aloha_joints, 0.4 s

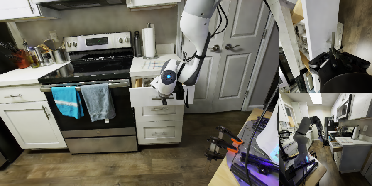R joints 7 31 -3 -126 -107 149 60, 579 -34 -139, 49 -50 -72, -52 49 -70, 13. Camera 59 607 321, 69 -58 -44, -67 -74 -7
[0.119, 0.542, -0.052, -2.205, -1.861, 2.594, 1.042, 0.15]

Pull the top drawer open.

[0.202, 0.447, 0.015, -2.371, -1.852, 2.499, 1.160, 0.00]
